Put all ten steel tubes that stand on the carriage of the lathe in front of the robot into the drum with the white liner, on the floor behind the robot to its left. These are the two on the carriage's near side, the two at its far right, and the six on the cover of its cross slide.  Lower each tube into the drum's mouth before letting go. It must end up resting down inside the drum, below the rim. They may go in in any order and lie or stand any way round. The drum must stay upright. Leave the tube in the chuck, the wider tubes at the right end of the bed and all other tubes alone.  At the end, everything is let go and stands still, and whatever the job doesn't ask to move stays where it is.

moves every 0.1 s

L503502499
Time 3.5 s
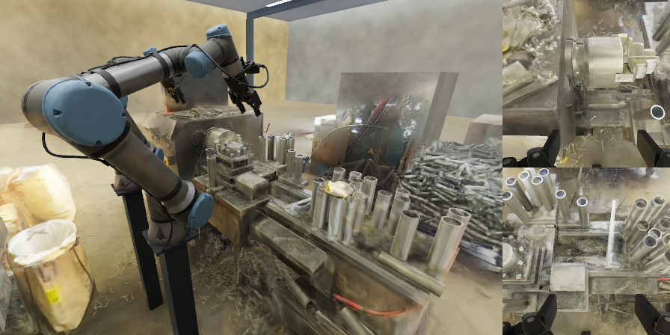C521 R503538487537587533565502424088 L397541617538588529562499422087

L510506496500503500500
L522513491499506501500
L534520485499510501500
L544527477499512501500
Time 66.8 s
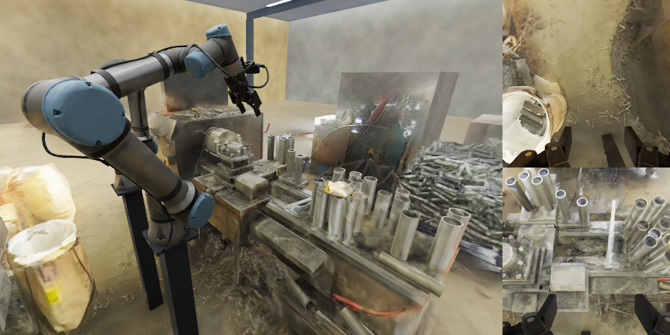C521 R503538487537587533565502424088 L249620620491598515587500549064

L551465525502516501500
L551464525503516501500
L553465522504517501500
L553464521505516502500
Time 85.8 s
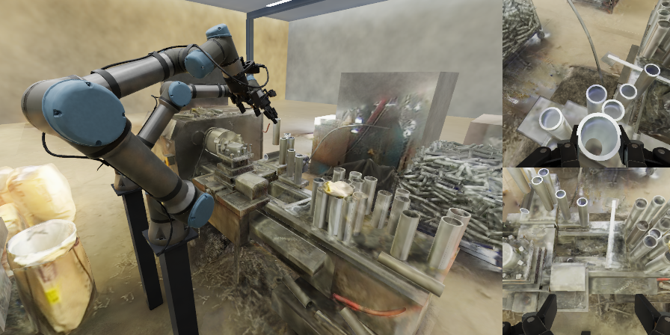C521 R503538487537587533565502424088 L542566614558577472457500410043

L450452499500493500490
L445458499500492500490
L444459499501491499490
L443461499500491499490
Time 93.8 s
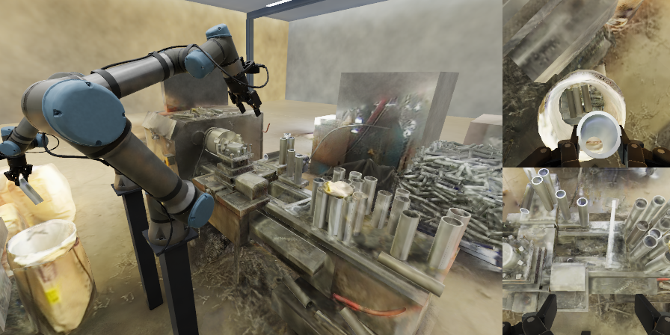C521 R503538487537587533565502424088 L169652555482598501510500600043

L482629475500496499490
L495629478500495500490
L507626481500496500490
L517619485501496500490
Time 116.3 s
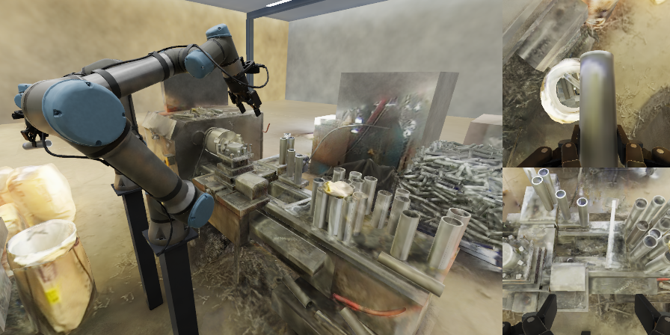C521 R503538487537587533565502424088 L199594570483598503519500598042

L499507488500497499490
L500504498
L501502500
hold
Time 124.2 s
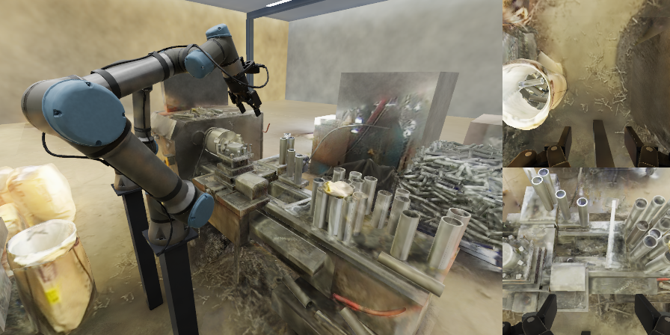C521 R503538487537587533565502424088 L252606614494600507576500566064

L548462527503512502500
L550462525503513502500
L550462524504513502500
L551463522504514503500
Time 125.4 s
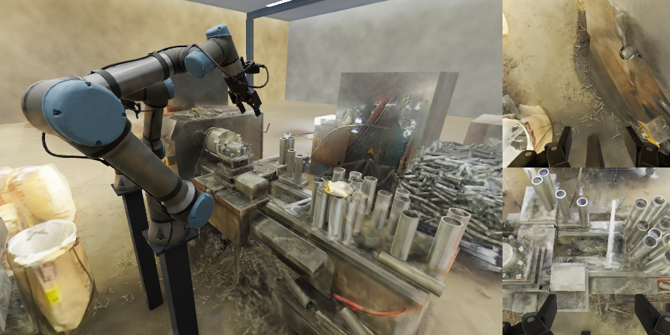C521 R503538487537587533565502424088 L310565634494596528598500520064

L556465509506515500500
L556464508506515500500
L557464507505514500500
L557465507505515500500
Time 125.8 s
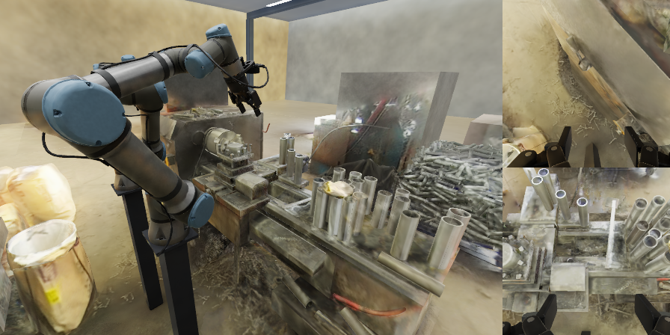C521 R503538487537587533565502424088 L330552637500593536600500501064

L557465508504515500500
L556466508504515499500
L557466509503515499500
L556467510502516499500
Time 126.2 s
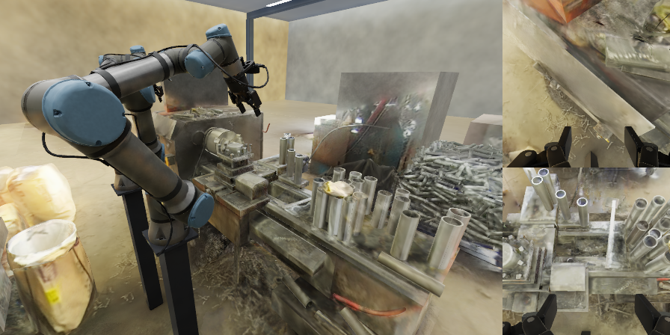C521 R503538487537587533565502424088 L349540640506591540599500484064

L556466512501516500500
L547472511501513500500
L538478509500510500500
L520489505500505500500
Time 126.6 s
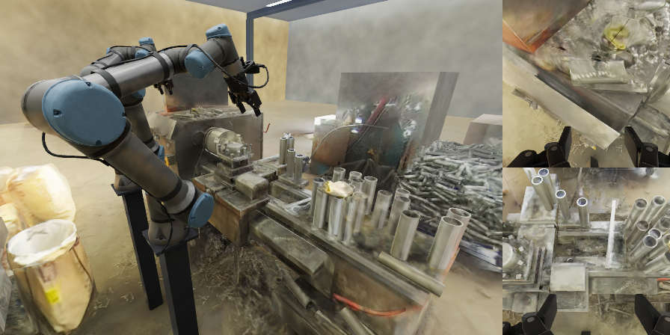C521 R503538487537587533565502424088 L368528644514591540594500466064

L508496502
hold
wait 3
L503501503500501500500
L514500512500504500500
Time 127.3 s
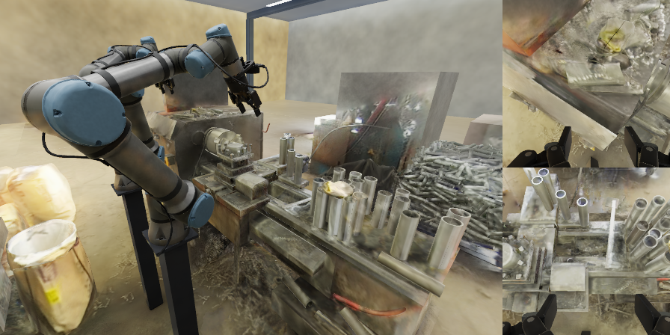C521 R503538487537587533565502424088 L369528645514591540594500465064

L531500524501508499500
L550501536503511499500
L571504542504514499500
L594509544504517499500
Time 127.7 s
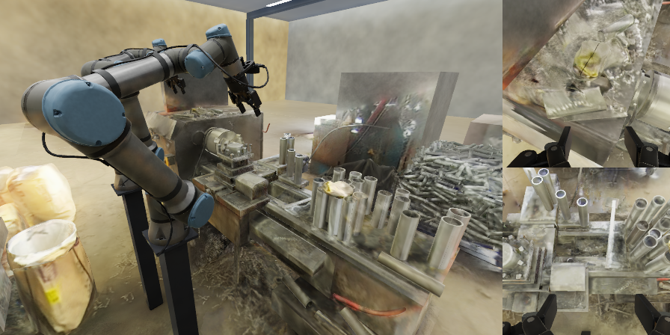C521 R503538487537587533565502424088 L389529657521589541587501452064

L617516540504520498500
L638524530505522497500
L658533514505523496500
L606524503503515498500
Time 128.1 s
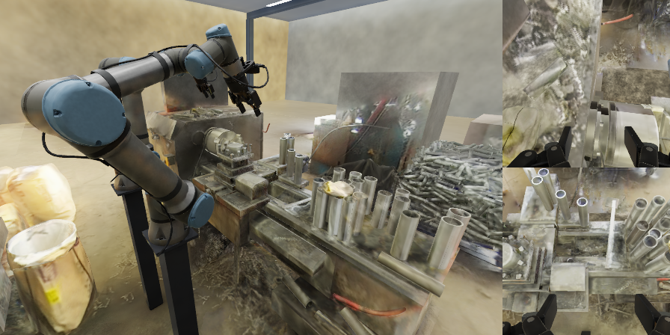C521 R503538487537587533565502424088 L439538667535586538571502430064

L613530488502515497500
L632538470503517496500
L617535471502515497500
L612539456502515497500
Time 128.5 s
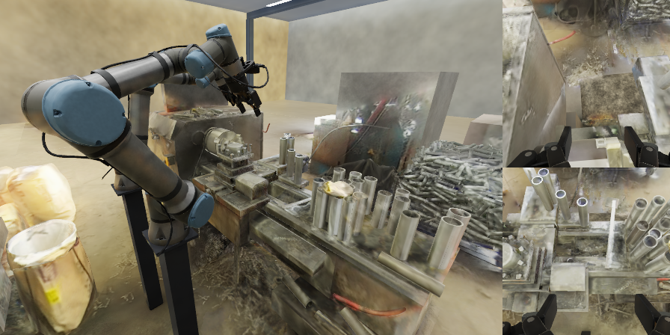C521 R503538487537587533565502424088 L480550658545583533557501418064

L621546437502516496500
L607542441502515496500
L593542434501513497500
L592546421501514496500
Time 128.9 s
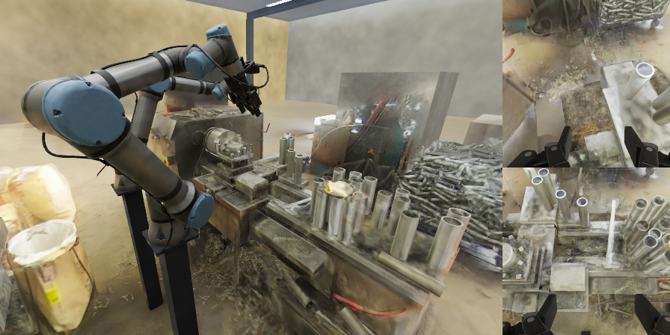C521 R503538487537587533565502424088 L518565635555580525541501409064

L580541429500512497500
L562537434500510497500
L555534433500509498500
L561541420500510497500
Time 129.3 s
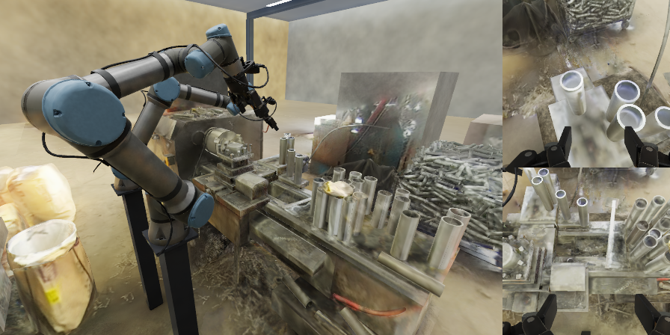C521 R503538487537587533565502424088 L543580607561578517527500404064

L535525451500506498500
L515512479
L504503495
L501501499
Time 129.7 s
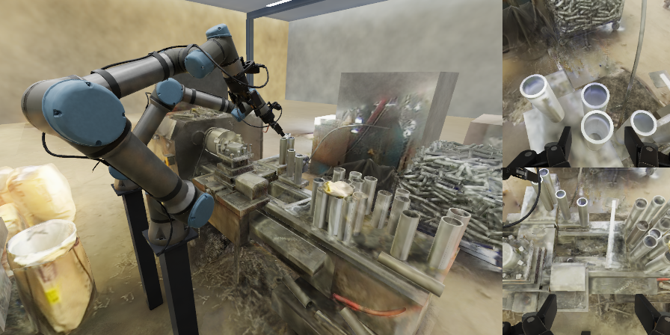C521 R503538487537587533565502424088 L549584599562577515524500403064

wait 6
L502505500
L503509501
L504511501
L504510501
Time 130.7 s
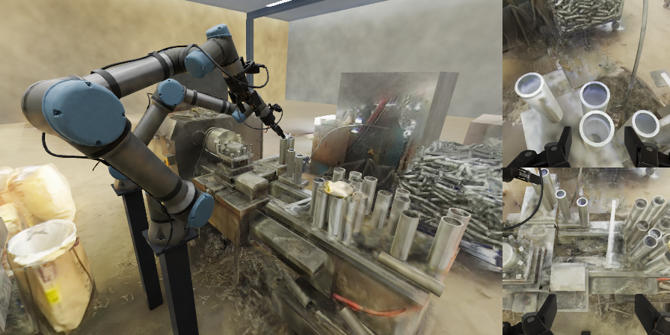C521 R503538487537587533565502424088 L551587599562577515524500403064

L503509501
L503508501
L502507501
L502508501
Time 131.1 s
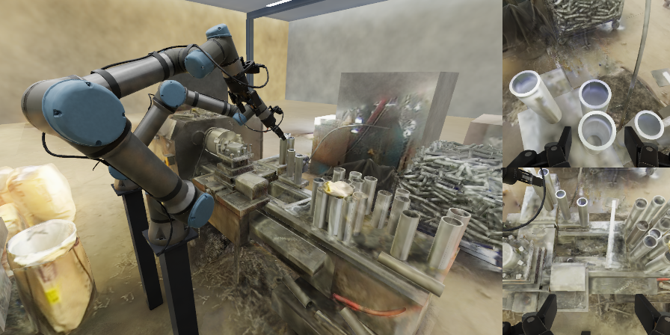C521 R503538487537587533565502424088 L552590599563577515524500403064

L502506501
L502506501
L502505501
L501504500
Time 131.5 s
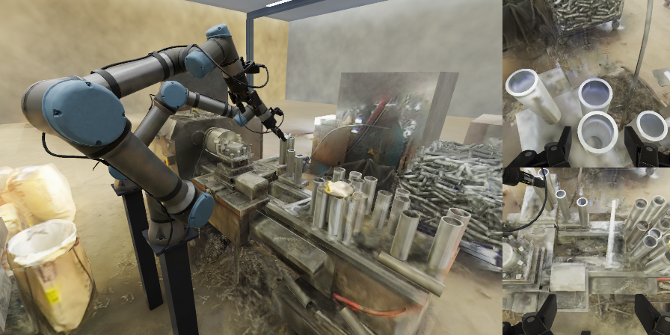C521 R503538487537587533565502424088 L552592599562577515524499403064

L501504500
L501503500
L501505501
L501503501
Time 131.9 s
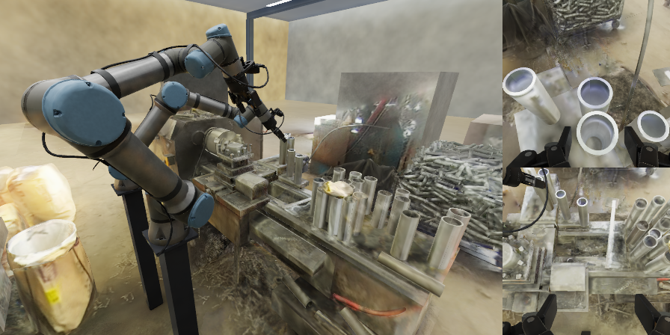C521 R503538487537587533565502424088 L553593599562577515524499403064

L501503501
L501502501
L501503501
L500503501
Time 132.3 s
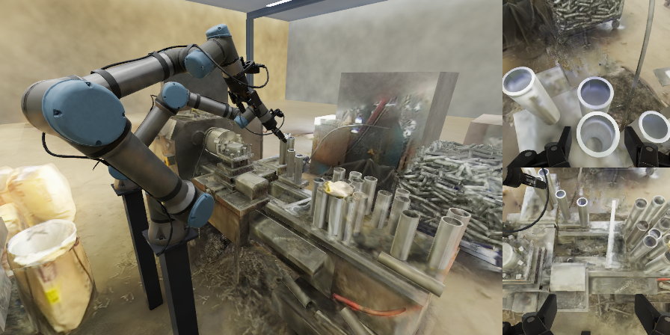C521 R503538487537587533565502424088 L553594599563577515524499403064

L500503501
L500503500
L500504500
L501503501
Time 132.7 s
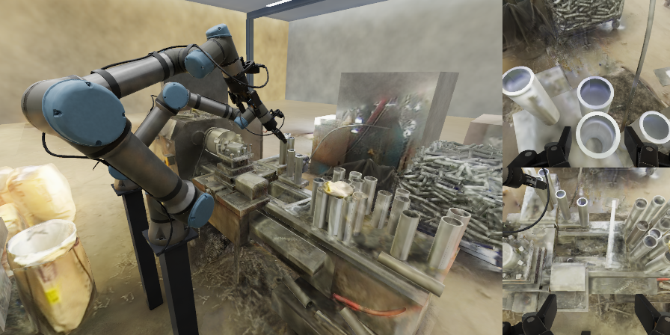C521 R503538487537587533565502424088 L553595599563577515524500403064

L501504501
L500503501
hold
hold
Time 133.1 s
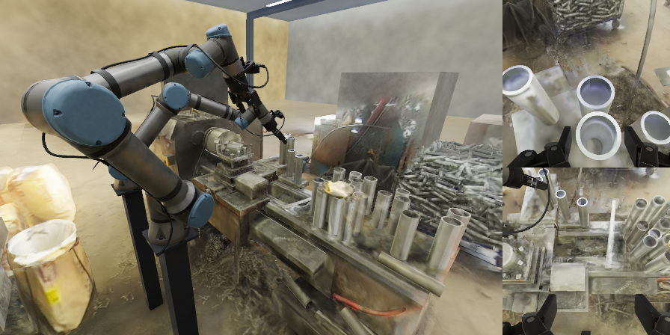C521 R503538487537587533565502424088 L554596600563577515524499403064

hold
hold
L500499500501500500460
L500499500501500500460
L500498500500500500460
